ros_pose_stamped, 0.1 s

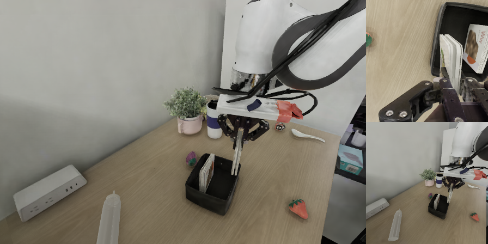R 622 114 188, 2 2 -100, 94 35 2, 14. Camera 482 513 516, 55 -65 -53, -77 -63 -4
pose: {position: {x: 0.6216, y: 0.1137, z: 0.1879}, orientation: {x: 0.571, y: 0.821, z: 0.011, w: 0.002}}
gripper: {position: 0.0141}

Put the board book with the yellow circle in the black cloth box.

pose: {position: {x: 0.6415, y: 0.1391, z: 0.1692}, orientation: {x: 0.630, y: 0.776, z: -0.002, w: -0.001}}
gripper: {position: 0.0000}
